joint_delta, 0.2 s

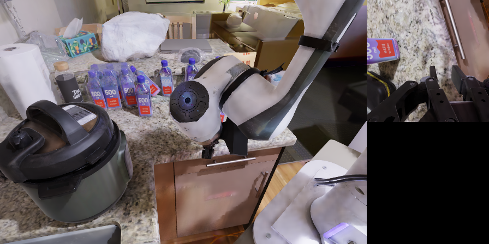R joints -1 5 29 -155 -67 135 49, 371 76 82, 27 -56 -78, -52 60 -61, 27. Camera 68 444 522, 61 -50 -62, -63 -78 0

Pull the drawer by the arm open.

R512600495511365460579501
